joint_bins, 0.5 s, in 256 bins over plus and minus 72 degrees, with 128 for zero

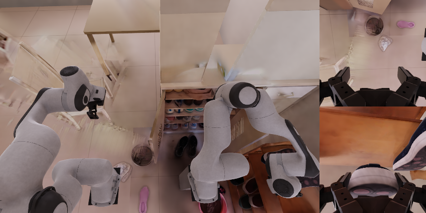R joints 4 55 -90 -161 132 124 33, -55 -767 130, 11 -70 -70, 99 14 2, 74. L joints -1 -41 0 -154 1 113 45, 326 303 295, -2 0 -100, -100 2 2, 85. Camera -99 -42 1089, 48 -1 -87, -3 -100 -1

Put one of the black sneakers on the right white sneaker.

108 116 103 122 84 74 74 126 128 128 128 128 128 128 128 255
